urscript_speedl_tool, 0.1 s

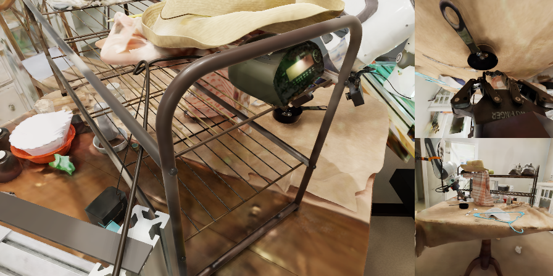R 227 415 658, -56 80 22, -36 0 -93, 45. Camera 496, 0 64 77, 100 0 0

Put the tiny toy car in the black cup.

speedl(in_tool([0.027, -0.030, 0.044, 0.00, 0.03, 0.04]), a=5)
rq_move(170)
